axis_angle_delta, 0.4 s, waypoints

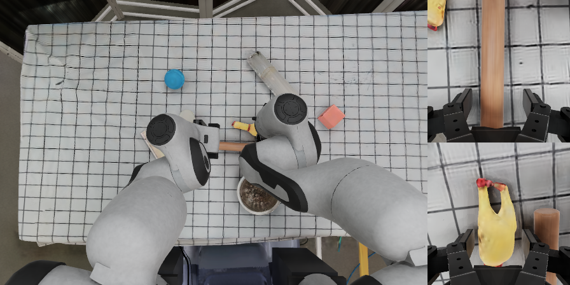R 498 -81 25, 0 5 -100, -99 15 1, 53. L 448 89 25, -2 -26 -97, -100 5 1, 56. Camera 359 60 1004, 10 0 -99, 1 -100 0

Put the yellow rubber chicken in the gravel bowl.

right position: 0.1 0.0 0.0; rotation: 0.10 -0.63 -0.77 0.2; gripper: 5.3
left position: 0.5 -0.2 0.1; rotation: -1.00 -0.06 0.05 0.6; gripper: 5.6
